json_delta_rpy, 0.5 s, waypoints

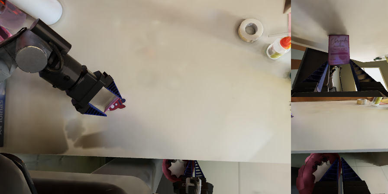R 26 -242 -48, 85 1 -53, 1 -100 0, 11. L 206 8 87, -42 -48 -77, 75 -66 1, 69. Camera 176 -210 842, 7 15 -99, 1 -99 -15

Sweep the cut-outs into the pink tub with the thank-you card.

{"right": {"position": {"x": -0.3, "y": 0.2, "z": 0.1}, "rotation": {"roll": 0.0, "pitch": -0.1, "yaw": 0.0}, "grip": 0.00}, "left": {"position": {"x": -44.2, "y": -45.1, "z": -0.2}, "rotation": {"roll": -0.1, "pitch": -0.1, "yaw": 0.5}, "grip": 0.29}}
